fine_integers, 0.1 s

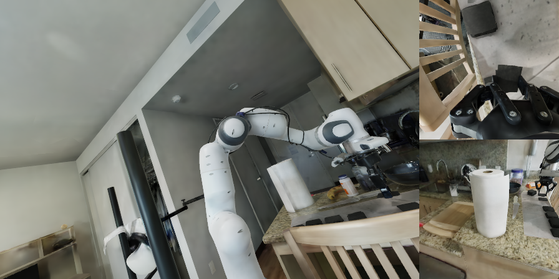R 569 -173 62, -3 2 -100, 93 37 -2, 43. Camera -203 -599 346, 41 89 22, 87 -31 -38
56879,-17291,6188,-17409,-25733,-35,4319

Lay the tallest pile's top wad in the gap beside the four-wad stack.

52647,-15443,4717,-15599,-27179,5,3256
